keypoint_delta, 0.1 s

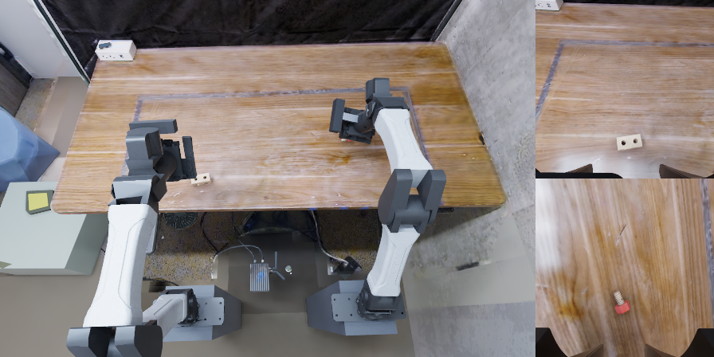R 293 795 542, -19 90 39, 16 -36 92, 44. L -238 673 355, -2 67 75, 100 -2 4, 73. Camera 892, -1 90 43, 100 1 0

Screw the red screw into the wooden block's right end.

R496520517520505477497517473
